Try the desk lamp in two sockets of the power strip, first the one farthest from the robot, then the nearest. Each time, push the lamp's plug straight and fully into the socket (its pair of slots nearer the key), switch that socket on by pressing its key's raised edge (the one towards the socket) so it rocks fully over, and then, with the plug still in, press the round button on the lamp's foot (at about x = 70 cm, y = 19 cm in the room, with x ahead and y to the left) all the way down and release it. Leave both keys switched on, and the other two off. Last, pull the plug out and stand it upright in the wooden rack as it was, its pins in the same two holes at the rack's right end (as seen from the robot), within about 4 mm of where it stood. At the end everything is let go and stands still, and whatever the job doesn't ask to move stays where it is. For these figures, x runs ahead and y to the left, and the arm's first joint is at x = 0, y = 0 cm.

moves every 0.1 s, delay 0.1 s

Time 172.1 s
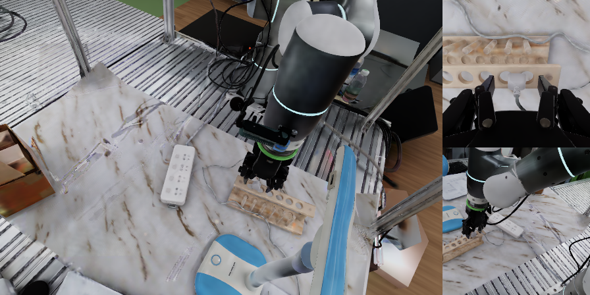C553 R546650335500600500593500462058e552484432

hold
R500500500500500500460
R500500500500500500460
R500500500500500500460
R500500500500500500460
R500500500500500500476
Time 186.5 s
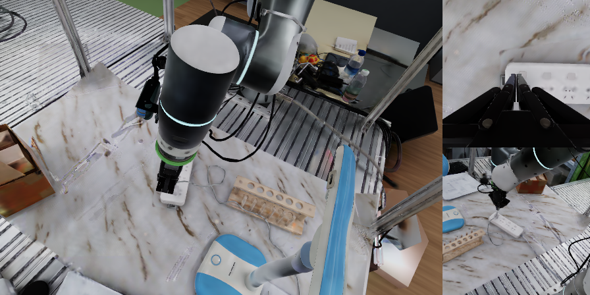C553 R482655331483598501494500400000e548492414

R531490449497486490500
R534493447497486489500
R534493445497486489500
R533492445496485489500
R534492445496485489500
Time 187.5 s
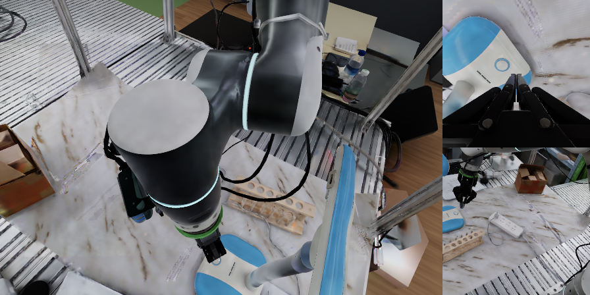C553 R516653293522598500546489412000e535507399

R510524487500498497500
R505521494
R502514496
R501506494498500500500
R500502494
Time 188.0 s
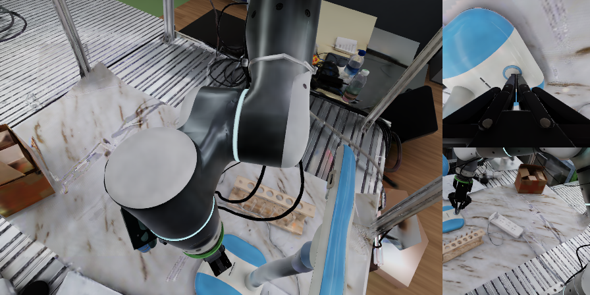C553 R519662290526597501549488414000e532514393

R501502498
R502502500
R502503500
R502503501
R502503501
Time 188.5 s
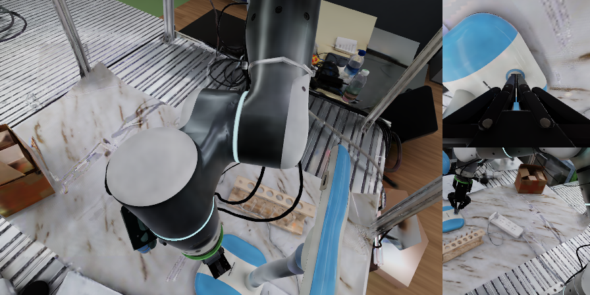C553 R519663288526597500549487414000e532515393

R502503501
R502503501
R502503502
R502503502
R502503501
R502503502
R502503502
R502503501
R502503502
R502503502
R502503502
R502503502
R501496498
R499490495499500500500
R496475501499499500500
R494461508500498500500
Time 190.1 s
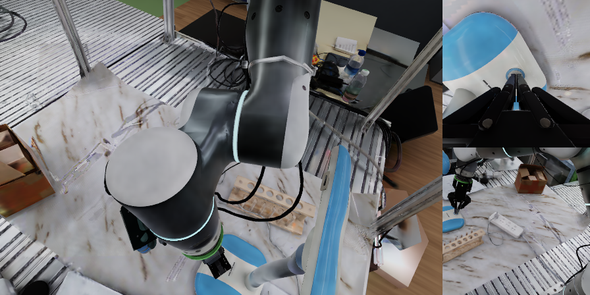C553 R519662289526597501550487414000e532513394

R483463522501505503514
R473473533501513506511
R466486547503516507522
R461495554503517507510
R459497552503517507522
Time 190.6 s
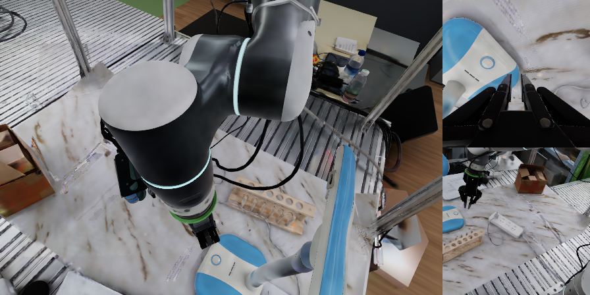C553 R510651302519598500535493407016e535502405

R459497553503518507513
R459497550502518507522
R460497551502517507512
R463499550503517507522
R465500549503518507513
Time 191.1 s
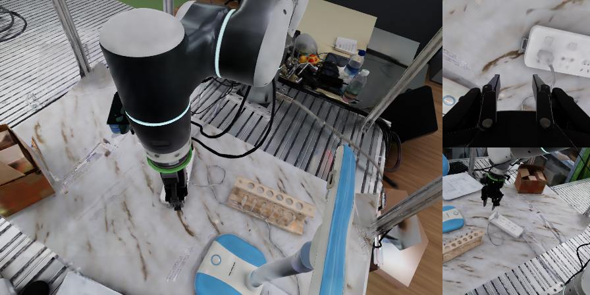C553 R491650325507600499504499400044e538493416

R482511534502512505513
R498522521502506503500
R512529508
R517531501500500500500
R510523497
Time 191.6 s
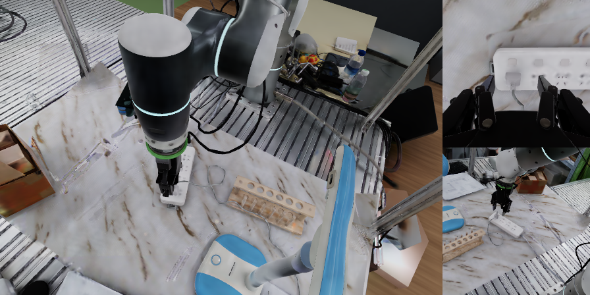C553 R486658336500600501489501401057e540492417

R505516497499501500500
R500506495
R500501498
R499499498
R499498498
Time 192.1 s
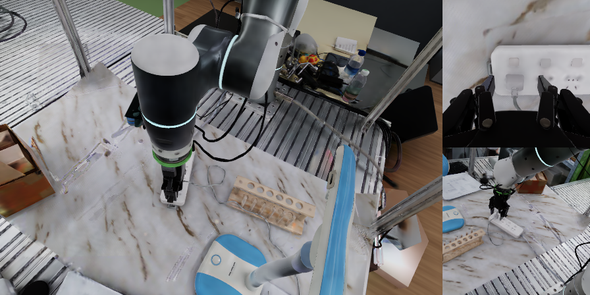C553 R488664335500600500488500401057e540494414

R499498498
R499498498
R499498498
R499499498
R500499498
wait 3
R500500500500500500460
R500500500500500500460
R500500500500500500460
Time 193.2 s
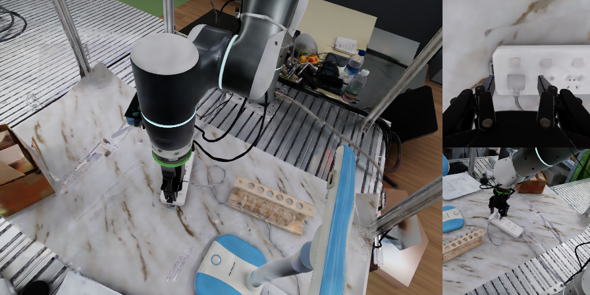C553 R488664335500600500488500401048e540494414

R500500500500500500460
R500500500500500500475
R500500500500500500475
R500500500500500500475
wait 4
R499498499
R499497497
R499495497
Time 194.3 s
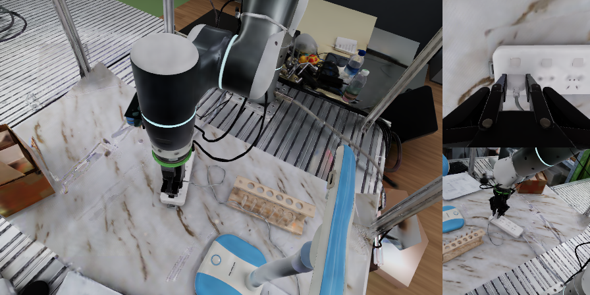C553 R488664335500600500488500401024e540494414

R498494497
R499492498
R499491498
R498489498
R498488497
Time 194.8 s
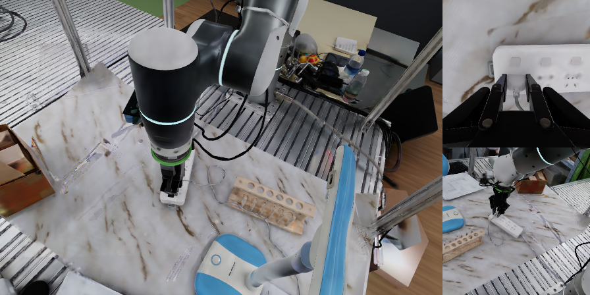C553 R488661335501600500488500401024e540493415

R498485498
R499483500
R502483516
R504483531501500500490
R507492550
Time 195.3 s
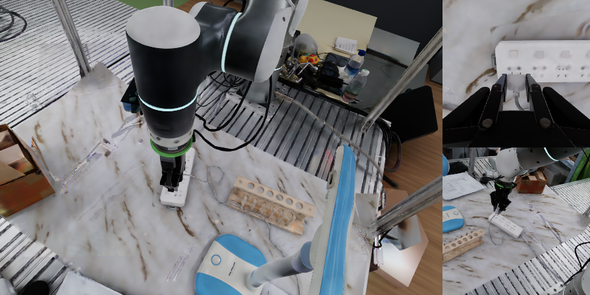C553 R489653337500600500488500401024e542490421

R507500560
R508505566
R508506568
R506513551
R503521535
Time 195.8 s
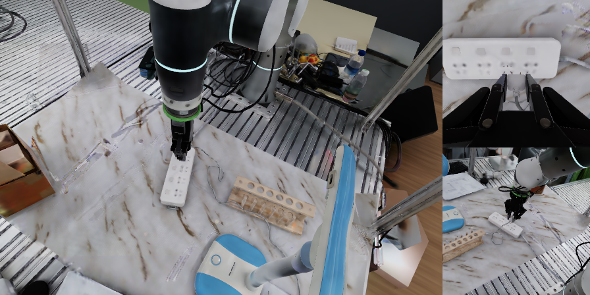C553 R492653361500600500488500401024e546483436

R501519518
R500513508501500500490
R499506501
R500504502
R501503503
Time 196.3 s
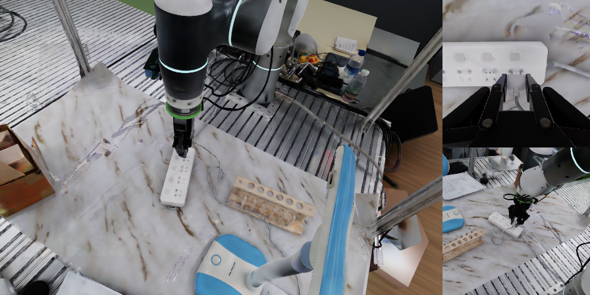C553 R492658366500600500488500401024e545483436

R501502503
R500502503
R500502503
R500501502
hold
hold
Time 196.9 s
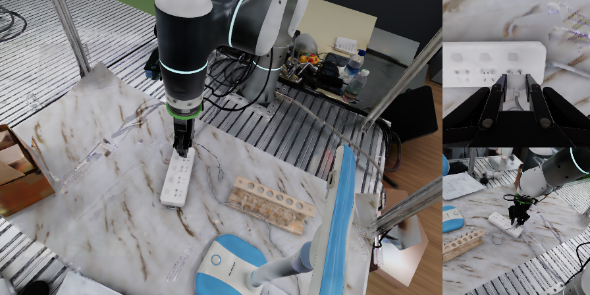C553 R492658366500600500488500401024e545483436

hold
R500501500
R501501498
R501502498
R500502498
R500502498
R500502498
R501502499
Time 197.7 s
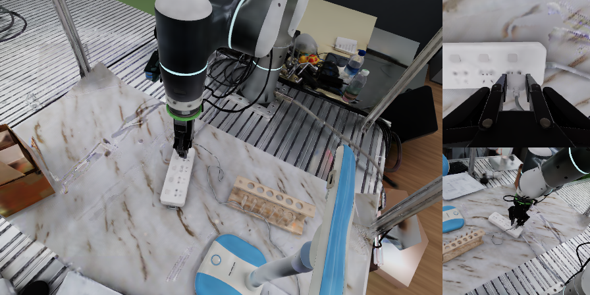C553 R492660366500600500488500401024e545484435

R501503499
R501504499
R501506498
R501505499
R501502500
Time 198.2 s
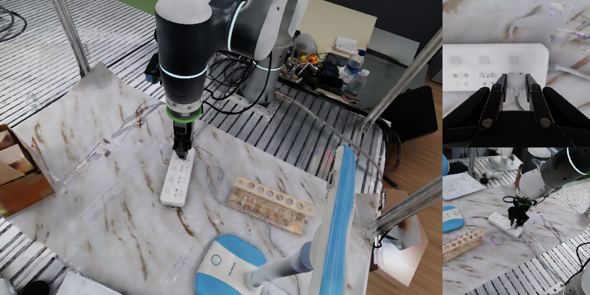C553 R492661366500600500488500401024e544484433

hold
R501500498
R501500498
R501500498
R501499498
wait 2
R501502499
R500505500
R500506500
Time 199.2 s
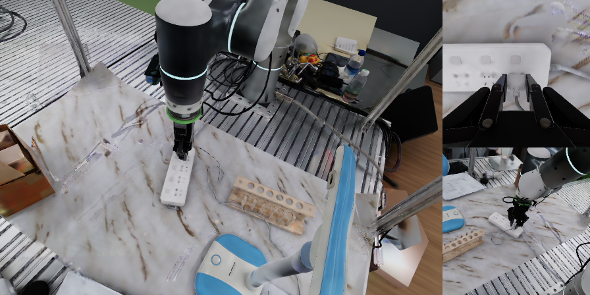C553 R492662366500600500488500401024e544484433

R501506501
R501505502
R501504502
R502503502
R502503502
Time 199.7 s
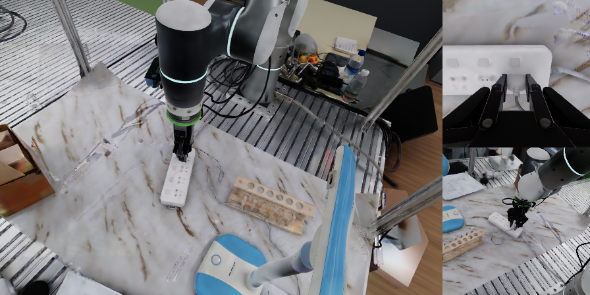C553 R492664365500600500487500401024e544485431

R502503502
R501502502
R501502502
R502502502
R502502502
R501502502
R501502502
R502502502
R502502502
R501502502
R501502502
R502502502
R502502502
R502501502500500500522
R502501501500500499522
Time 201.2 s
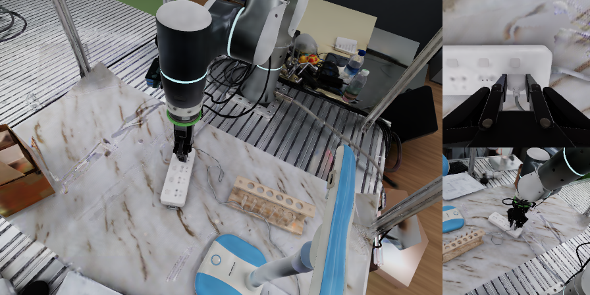C553 R492664365500600500488500401024e544485431

R499501505501500501522
R495501508502500503515
R488500509503499507500
R483499509503500511500
R486498505502499511478
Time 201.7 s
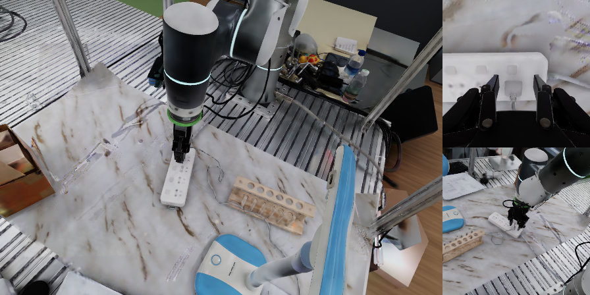C553 R489664366493600502487501401046e545485430

R490499506501499510478
R494499502500500507460
R498501502501500504471
R498501501500500502476
R498500500500499501492
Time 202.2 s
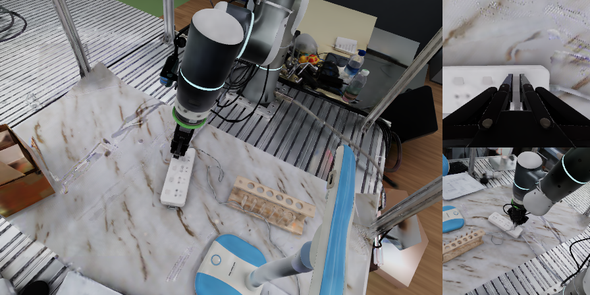C553 R485663365480598502487500401004e549485428

R498501504
R499500503
R500500502
R499500502
hold
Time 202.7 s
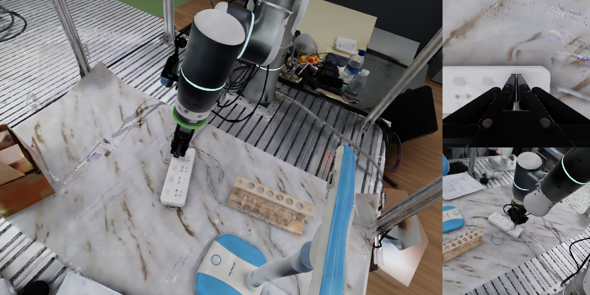C553 R485663366479598502488500401000e549485428

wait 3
R500502501
R500504502
R501505502
R501505502
R501504501
R501503500
